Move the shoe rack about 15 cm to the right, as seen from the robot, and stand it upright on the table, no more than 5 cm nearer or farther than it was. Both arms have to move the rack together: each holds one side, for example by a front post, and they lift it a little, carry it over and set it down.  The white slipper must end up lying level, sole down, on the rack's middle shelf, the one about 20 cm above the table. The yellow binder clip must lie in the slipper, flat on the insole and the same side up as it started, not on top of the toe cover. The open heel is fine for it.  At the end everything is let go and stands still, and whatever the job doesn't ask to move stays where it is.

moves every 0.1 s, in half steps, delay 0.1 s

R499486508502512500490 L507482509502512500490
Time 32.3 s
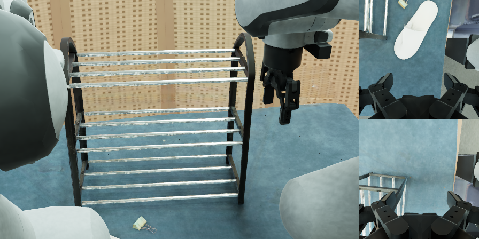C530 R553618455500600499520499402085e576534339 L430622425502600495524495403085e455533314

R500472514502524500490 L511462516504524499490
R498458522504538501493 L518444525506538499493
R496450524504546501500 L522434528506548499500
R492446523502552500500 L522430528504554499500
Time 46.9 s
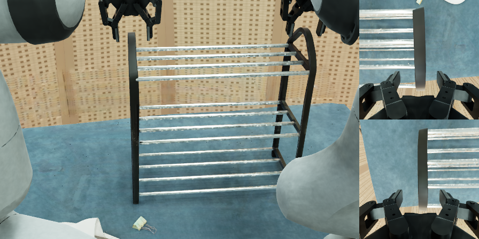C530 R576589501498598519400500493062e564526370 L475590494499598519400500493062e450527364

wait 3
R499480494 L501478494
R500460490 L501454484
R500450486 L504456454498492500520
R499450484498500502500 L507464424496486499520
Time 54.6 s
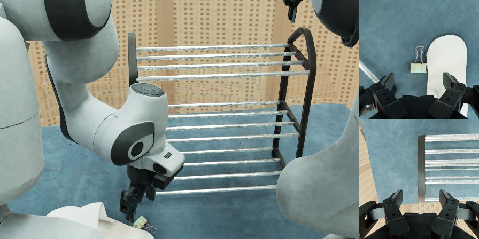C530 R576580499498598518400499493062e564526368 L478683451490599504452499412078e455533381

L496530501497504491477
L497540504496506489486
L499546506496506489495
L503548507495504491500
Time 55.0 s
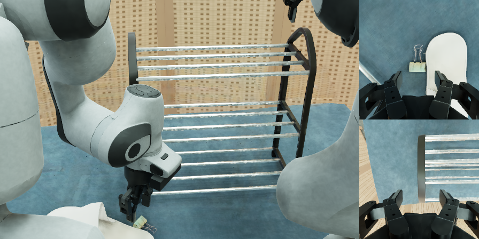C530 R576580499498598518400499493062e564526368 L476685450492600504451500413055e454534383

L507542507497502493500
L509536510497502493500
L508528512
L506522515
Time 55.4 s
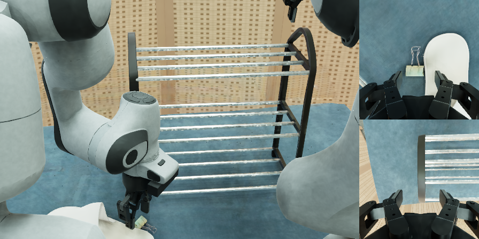C530 R576580499498598518400499493062e564526368 L476689449494600502451499413055e454535386

L506518515501502496460
L506516515501502496460
L506516513501502496460
L504516513500502498460
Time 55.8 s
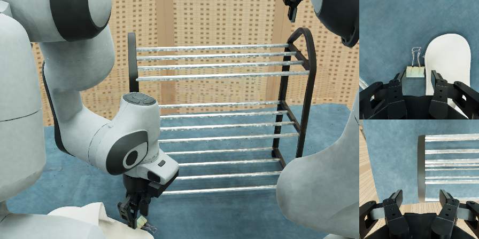C530 R576580499498598518400499493062e564526368 L477689450494600503451500413034e454536387

L502516511498502498466
L501514506498502498475
L502514502498502498484
L504514501498500500493
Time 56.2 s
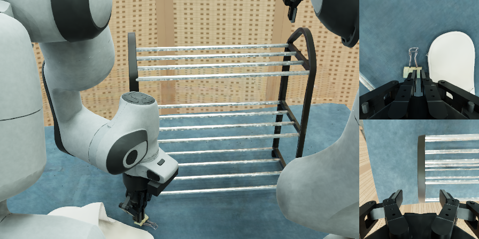C530 R576580499498598518400499493062e564526368 L476690451495600503450500413001e454536387

L504514499
L504514499
L504514499
L504514499
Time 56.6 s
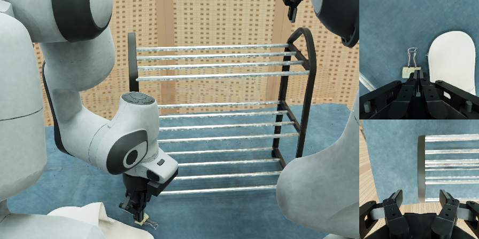C530 R576580499498598518400499493062e564526368 L476690452495600503450500413001e454536387

L504514499
L504514499
L504514499
L504500499
L504488499
L505468497
L503450496
L501438494
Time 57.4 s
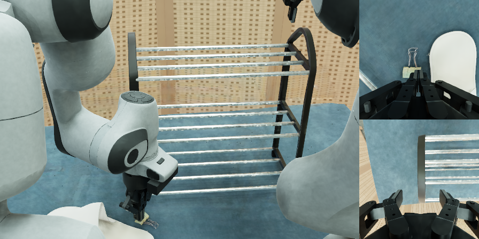C530 R576580499498598518400499493062e564526368 L477689452496600503451501413001e454536386

L497430491
L494440489
L492452487
L491466482
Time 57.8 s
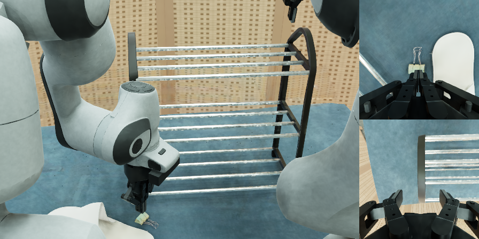C530 R576580499498598518400499493062e564526368 L478683454497600504450502413001e454534383

L491476480
L491480478
L491480478
L493480483
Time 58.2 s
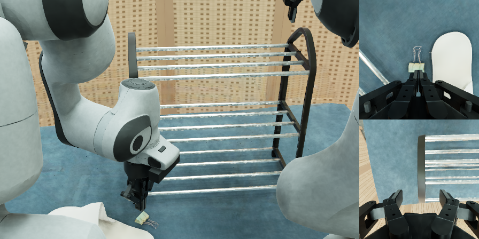C530 R576580499498598518400499493062e564526368 L478682453496600503450500413001e453533381

L494482487
L495488491
L497496495
hold
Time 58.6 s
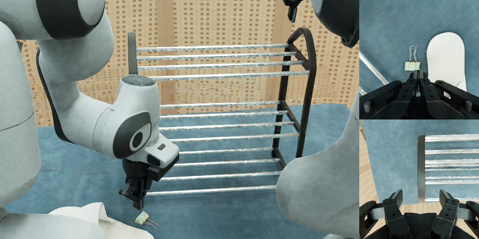C530 R576580499498598518400499493062e564526368 L477679451495600503450500413001e453532378

L500504502
L502506502
L503504505
L503504505
L503504505
L503504505
L503504505
L503504505
L505508509502502502540
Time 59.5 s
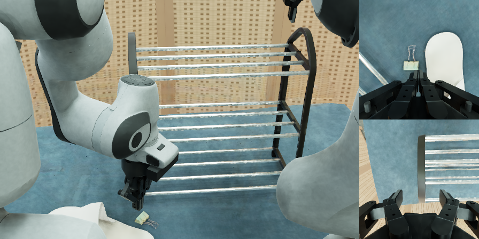C530 R576580499498598518400499493062e564526368 L476679451495600502451500413001e453532378

L506512513503502505540
L507522519507502509540
L508528526510502514535
L508540526508500512526
